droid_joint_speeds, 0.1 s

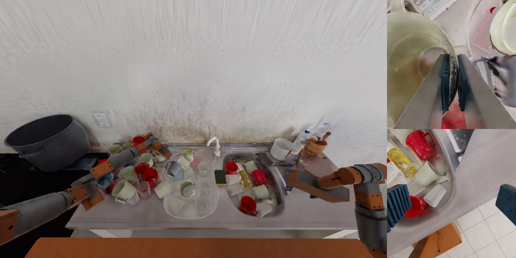R joints 112 -58 -82 -121 27 125 34, 351 -486 311, 30 -17 -94, -50 -87 0, 87. L joints -130 -84 145 -68 -22 72 -12, 663 221 194, 36 -6 -93, -54 -82 -16, 6. Torso joints 359. Base. Camera 56 1 925, 77 1 -63, 1 -100 -1

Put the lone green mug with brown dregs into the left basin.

[0.00, 0.00, 0.00, 0.00, 0.00, 0.00, 0.00, 0.00, -0.02, -0.01, 0.02, -0.14, 0.00, 0.15, -0.07, 1.00, 0.000, 0.000, 0.000, 0.00]
